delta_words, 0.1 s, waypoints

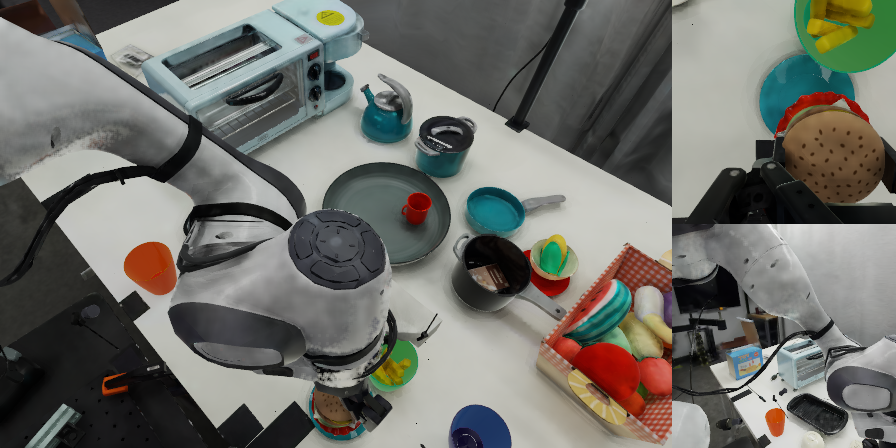R 5 595 146, 1 100 -5, 71 -4 -70, 64. Camera 688, 0 81 59, 100 0 0

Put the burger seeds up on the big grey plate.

R left 3 up 48 away 34 tipaway 3 cw 1 close 40
